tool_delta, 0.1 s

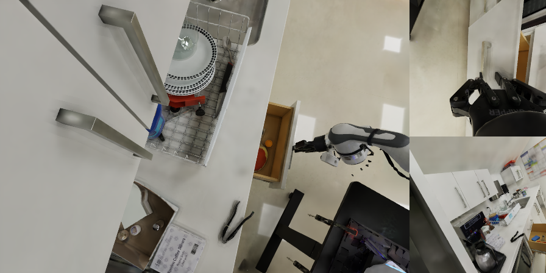R 458 1190 178, -66 75 -9, -75 -65 14, 41. Camera 938, 0 98 20, 100 0 0

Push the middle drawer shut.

R497530549497499506501
